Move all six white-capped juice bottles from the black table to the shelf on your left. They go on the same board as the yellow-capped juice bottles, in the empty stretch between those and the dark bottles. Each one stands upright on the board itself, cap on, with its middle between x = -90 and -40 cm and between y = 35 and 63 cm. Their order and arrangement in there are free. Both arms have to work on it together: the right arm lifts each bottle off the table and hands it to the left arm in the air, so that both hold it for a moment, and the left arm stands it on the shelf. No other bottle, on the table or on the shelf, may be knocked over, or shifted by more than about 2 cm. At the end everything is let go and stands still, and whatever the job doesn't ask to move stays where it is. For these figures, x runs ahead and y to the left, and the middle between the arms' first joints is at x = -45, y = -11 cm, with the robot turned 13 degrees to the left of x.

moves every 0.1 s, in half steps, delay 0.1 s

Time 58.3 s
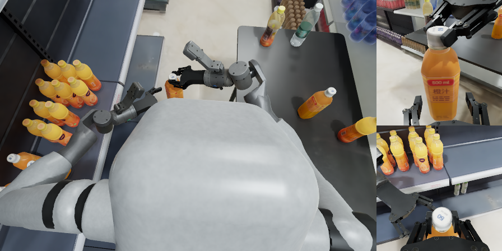C568 R486661365414543528532500595031e586654281 L485684360580523555556500417071e396640255

L543498533
L536498527
L518498514502500502460
L505498505502500502460
L500500500502500502460
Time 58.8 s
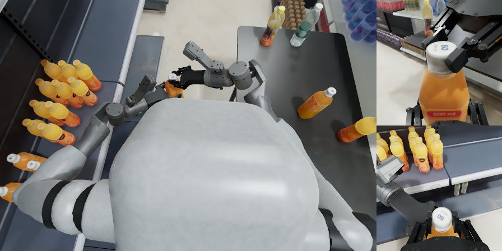C568 R487661365414543529532500595031e586654281 L494684367581523555556500417061e402647260

L500500500500500500460
L500500500500500500460
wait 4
R500500500500500500530
R500500500500500500530
R500502500500500500525
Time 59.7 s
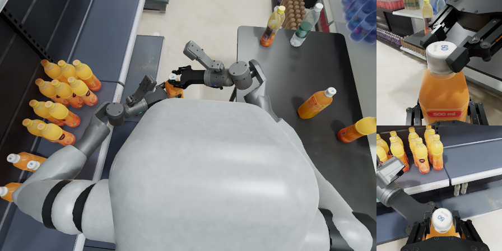C568 R486660365414542529531500595045e586654281 L494685366580524555556500417061e402647260

R502510500498500500507 L500492502
R502508500 L500492502
R502506500 L500494502
R500504498 L502494502
R518496493 L502496500
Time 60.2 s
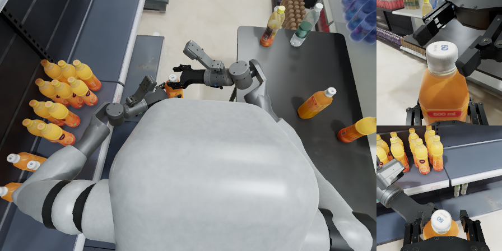C568 R486660365414542528531500595060e586654281 L494685366580524555556500417061e401647260

R533488488
R559478487500502500500 L480502488500490500490
R577474480500504500500 L460506474500480500490
R597482482500510498500 L435516447498470500490
R605490481500512500500 L417518431498462500490
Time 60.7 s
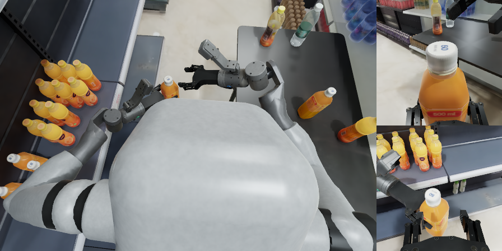C568 R500656361415542530533500594060e594654275 L487685364574523564565501424061e399644254

R609500484500516500500 L405524421496456499490
R610506486500518500500 L404526417496454499490
R609508486500518500500 L403528412496454501490
R610508488500520498500 L403526412496454501490
R610508486500520500500 L407524411496454499490e528470397
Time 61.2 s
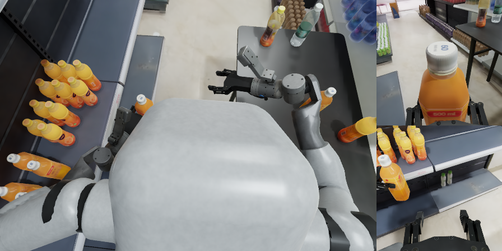C568 R528655358420542542547500588060e608654259 L461689346540523589591501458061e393630231

R610510486500518500500 L407524409496454499490e542478394
R610512486498518498500 L408524407498452500490
R610510486498520500500 L410522408498452500490
R610508486500520500500e512492439 L415524402496452497490
R610510486500518498500 L419524399496452499490
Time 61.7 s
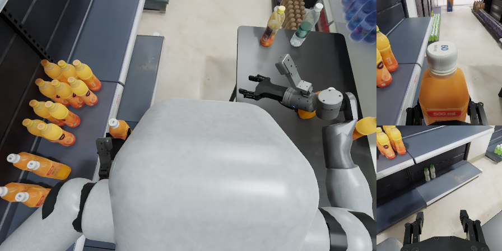C568 R556657355428542556561500579060e615651242 L435693324499522597600500501061e404623208

R610508486500518500500 L422526396496452499490
R612510487498520500500 L424524394498452500490
R612512487498520500500 L429524391498452502490e580488444
R610510486500518500500 L431524389496452499490
R612510487500518500500 L432522387496452499490
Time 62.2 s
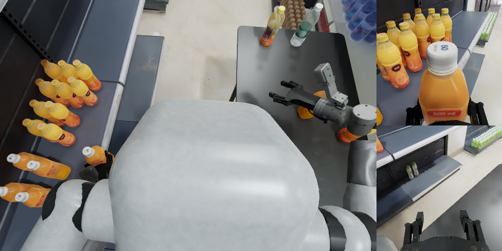C568 R584658352438542567573500568060e617648230 L414697298456522587589500545061e421620192

R612508487498520500500 L434520388498452502490
R612508487498520500500 L431520389498452502490
R610506486500518500500 L431520391498454500490
R612506487500518500500 L426522394498454500490
R612506487500520500500 L425522400498456500490
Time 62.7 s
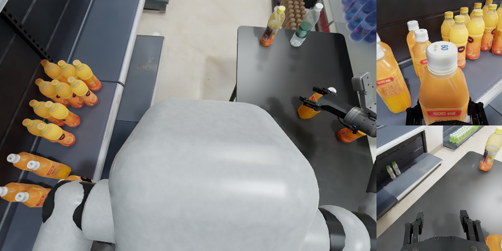C568 R613660349450542576584500555060e618645225 L394702270423523560561499579061e435619186

R612506487500520500500 L420526426500466498490
R610506486500518500500e519476495 L416528449502476498490
R598504490500516500500e523472496 L441532477502488502490
R587508490498516498500 L469538492
R565506492498512498500 L491536496
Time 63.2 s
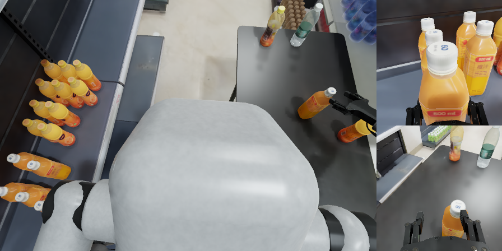C568 R639661346463542583591500541060e621641224 L376709255411523540540497592061e434623187

R546502494500508500500 L499526496e520516502
R523500498 L503514496e521508496
R508498500 L500506492
R502496500 L499504494
R502496502 L499504494
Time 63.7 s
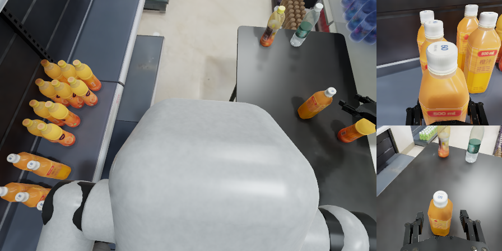C568 R647662345467542584593501536060e622640224 L376712256411522540540497591061e436627188

R502496502 L499504494
R500496502 L499504496
L501502496
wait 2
R492516519 L500502498498500498514
R483532537 L500502498500500498512
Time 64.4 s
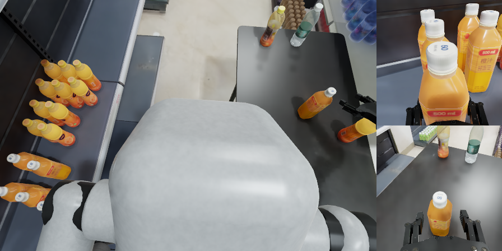C568 R647662346467542585593500536060e623640225 L376713255411523540540498592061e436627188

R478544551 L500500500500500500510
R475546558
R478536553 L524496492
R482526543 L546488482
R492514523500500500460 L571482467
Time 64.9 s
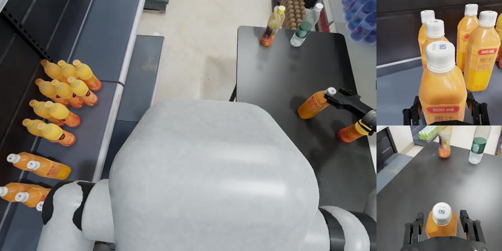C568 R642672358467542584593500536060e622643233 L378712254411523540540498591071e438626187

R497506507500500500460 L587476461
R502502500500500500460 L574482465
R502502500500500500469 L552488473
R500502500498500500469 L525492488e498490498
R500502500498500500469 L509498496e486498501
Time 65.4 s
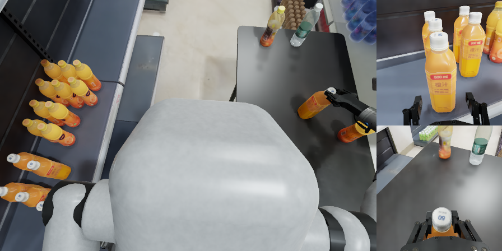C568 R641673360467542584593500537031e622644235 L394707246411523539540498592071e450620183

L503498507
L503500505
L501498504
hold
hold
hold
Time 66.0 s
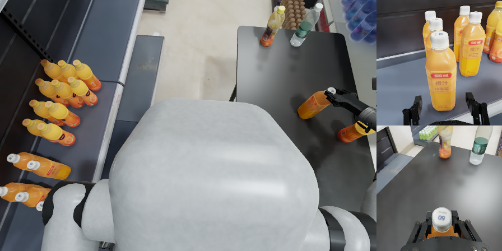C568 R641673360467542584593500537031e622643235 L395707246411523539540498592071e449620183

hold
R500476500 L511496516500508500500
R498450500 L520492534500516500500
R461428503504494499490 L532488555498526500500
R426420506506488499490 L542484571498536500500e448490504
R389450507504484501490 L549482583498540500500e435490508
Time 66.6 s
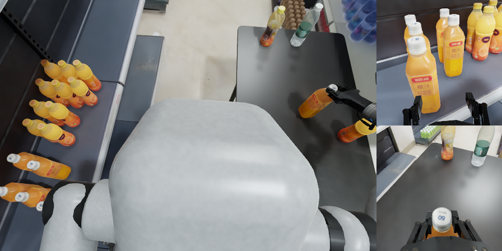C568 R636665360465544583592501538031e622643234 L400705256418523552553498585071e446618183

R370476508504482499490 L554480590498544500500
R356488505504480501490 L554478590500544500500
R358490506504480501490 L554478590500544500500
R358488506504480501490 L556478590500544502500
R358486508504480501490 L559478588500544502500
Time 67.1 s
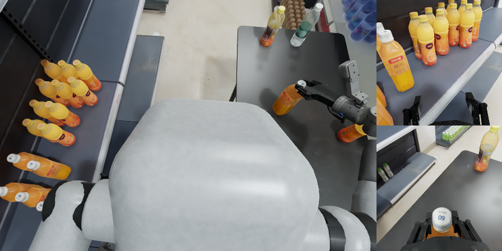C568 R603663361453544576586501552031e619647233 L415700279445523580582499557071e430616187

R358482510506480501490 L561478589500544500500
R358482508506480501490e474528532 L563476589500544500500
R356482507504480503490 L561476589500544500500
R356480509504480503490 L561476589502544500500
R358480510506480501490 L565474588502544500500
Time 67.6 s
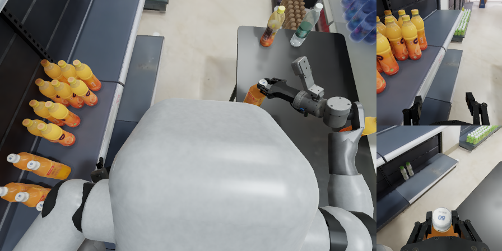C568 R568663362441545568576501565031e613653239 L432694302482524595598500519071e414616196

R358480508506480503490 L567474588500544500500
R356480505506478503490 L569474588502544500500
R356480507506478503490 L571472589504544501500
R358480508504480503490 L573472587502544500500
R360482508504482503490 L575470587502544500500
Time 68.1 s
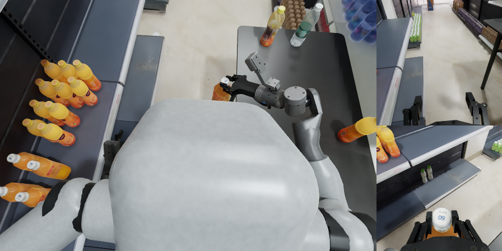C568 R532663363431544557564501577031e604658253 L452689324522524594597500477071e397619214

R358480508504480503490 L575470587504544501500
R358480508504480503490 L573470587504542501500
R366480507504482503490e427506564 L564476579502538500500
R375482507504482503490e426502557 L559476574502534500500
R404482504503486505490 L540482556502524500500
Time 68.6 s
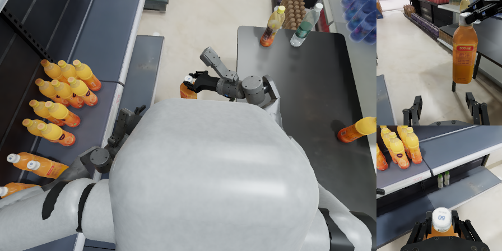C568 R498663365423545545551500586031e589660268 L472683343557524579581500442071e389624236

R432480503503490505490 L527486542502516500500
R467484504504496503490 L510496522500508500500
R485484503 L500496512
R495484503
R496484501
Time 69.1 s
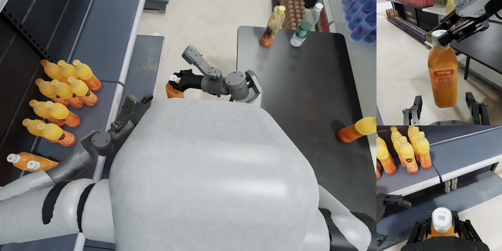C568 R487663365420544541546501589031e582660274 L477681350565523573575501433071e389628243

R496484501
R496484501
R496486501
R498490502
R500494500
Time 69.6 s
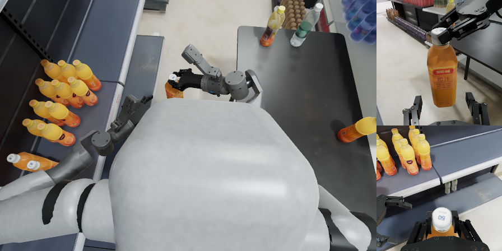C568 R487661365420543541546500589031e582660274 L477681350564523573575501434071e390628243

hold
hold
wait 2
L514506513
L527512528
L542510545502498500500
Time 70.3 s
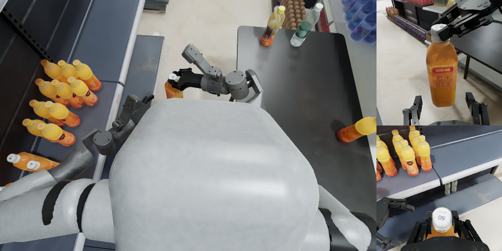C568 R487661365420542542546500589031e582660274 L479682352564524573575500434071e391632244

L550510556
L549502554
L543496551
L535496541
L528496534
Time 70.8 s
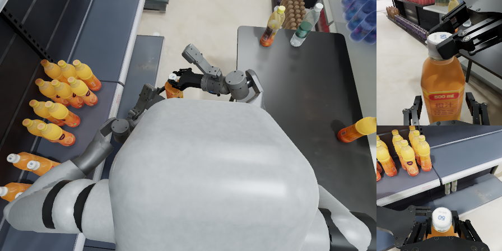C568 R487661365420542542546500589031e582660274 L490685364564524573576500435071e400647251

L515498519502500500460
L505496507502500500460
L500498500502500500460
L500500500502500500460
L500500500502500502460
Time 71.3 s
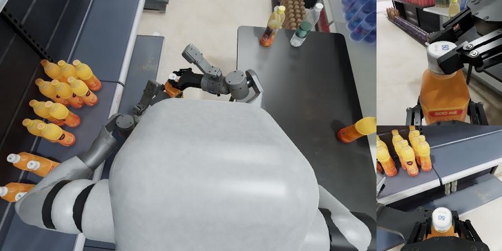C568 R487661365420542542546500589031e582660274 L493684367564523574576500435061e403650254

hold
hold
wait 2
R498500500500500500530
R498500500500500500530
R500502500498500500525
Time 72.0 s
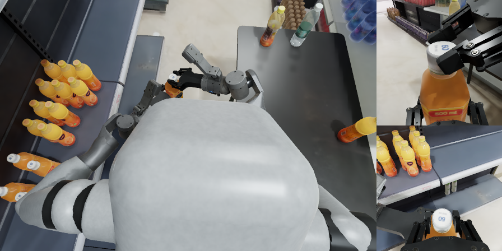C568 R486660365419542542546500589045e582660274 L493685367563524573576501435060e403650254

R504508503498500498507 L499490506
R504508503 L499490506
R502506500 L499492504
R500504498 L500494502
hold
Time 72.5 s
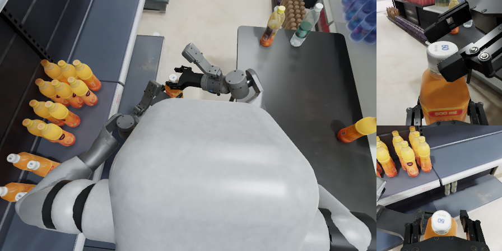C568 R487660365419542542546500589060e582659274 L493685367563524574576501435060e403650253

R513496494
R525488486
R543478480 L478502490500490498490
R552472473 L453506479500480498490
R565466470 L422520459498468500490
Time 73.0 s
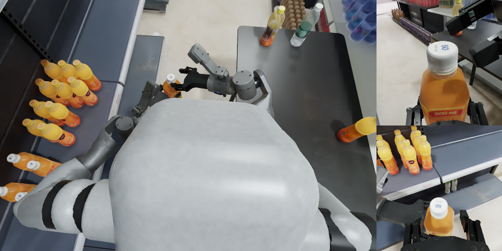C568 R493657362419543541545500589060e587659272 L489684367559523577579501439060e403649250

R572462465 L401524445498458500490
R567468470 L390528434496454501490
R556472474 L387528432496452501490
R541480479 L387526430498452502490
R529486485 L390528426498452500490
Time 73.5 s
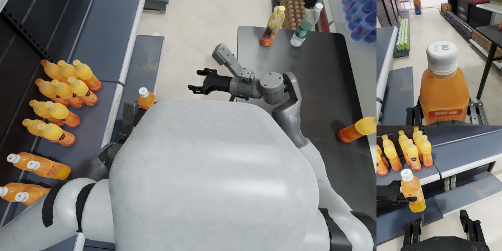C568 R508649354419543541545500589060e598658266 L461689354523523595597501476060e400641231

R514494492 L394528423498450500490
R504498499 L397526419496450499490e544490419
L402526416496450499490
L400524414498450500490
L407524409498450500490
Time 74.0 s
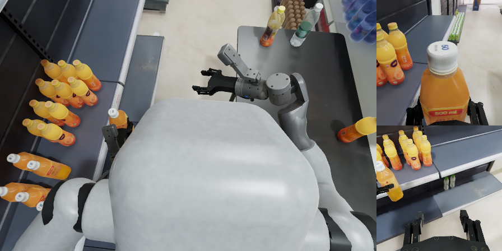C568 R511648353420543541546499589060e600657264 L432694334478523595597500522060e409638212

L408526403498450502490
L415526400498450502490
L418526397496450501490
L420524395496450499490e572496455
L418522395498450502490e579498458
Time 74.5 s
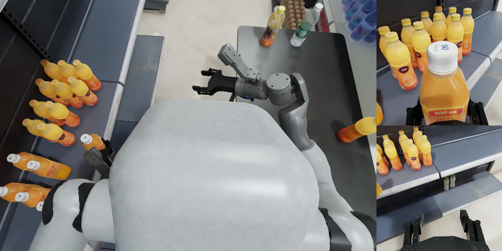C568 R511648353420543541546500589060e600657264 L408698310438523575577500564060e423637200

L414524396498452502490
L413524402498454500490
L409528422500462500490e540508491
L408532440500470500490e526514501
L432538463500482500490
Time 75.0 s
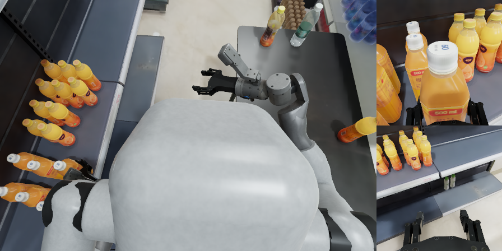C568 R511648353419543541546500589060e600657264 L385704287414524545546498589060e436638194

L462542485500492500490
L485536495
L494526497
L498514498
Re510494502 L501508496
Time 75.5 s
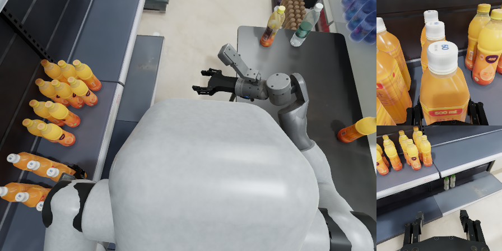C568 R511648353419543541546500589060e600657264 L378711283411523539539497592060e437642197

Re510494502 L503506496
L503506496
L501506496
L501506496
L501504496
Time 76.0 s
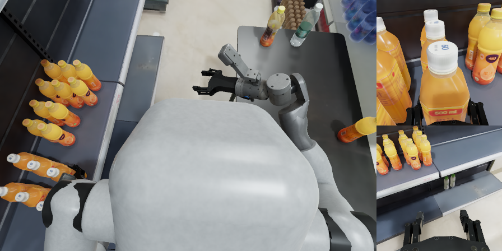C568 R511648353420543541546500589060e601657264 L378712283411523539540497592060e437642197

L500504498
L500504498
L500504498
L500502498
L500502498
L502502498
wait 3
L500502498500500500514
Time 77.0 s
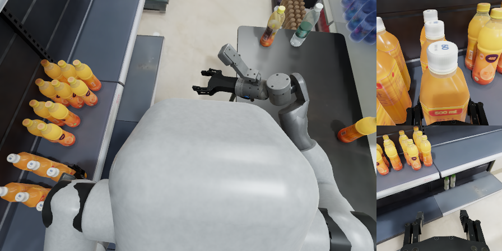C568 R511648353419543541546500589060e601656264 L378712284411523539540497592060e437642197

L500502498500500500512
L500502498500500500510
hold
hold
hold
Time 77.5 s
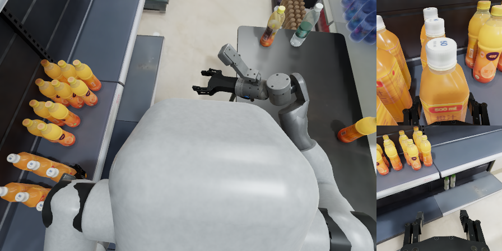C568 R511648353419543541546500589060e601656264 L378712283411524539540498592071e438642197

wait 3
L518494493
L537490485
L564488473
L582484467
L586486463
L582486465
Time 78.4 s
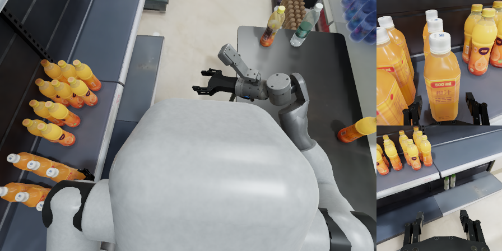C568 R511648353419543541546500589060e601656264 L391709277411523539540498592071e445638193

L562490473
L545494480e512486490
L522494490e499492496
L508498501
L501498504
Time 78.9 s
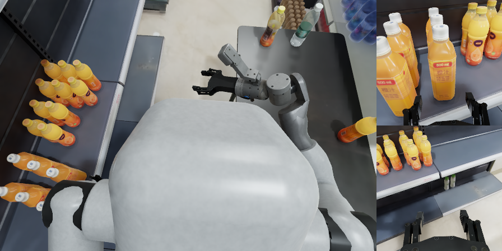C568 R511648353419543541546500589060e601656264 L403707272411524539539498592071e451635189

L501498504
L501498504
L502498502
hold
hold
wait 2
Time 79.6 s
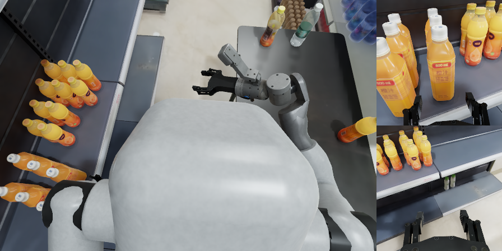C568 R511648353419543541546500589060e601656264 L403707272411523539540498592071e451634189

hold
hold
hold
hold
hold
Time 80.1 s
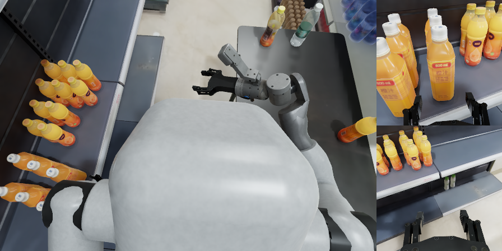C568 R511648353419543541546500589060e601656264 L403707272411523539540498592071e451634189

hold
hold
hold
hold
hold
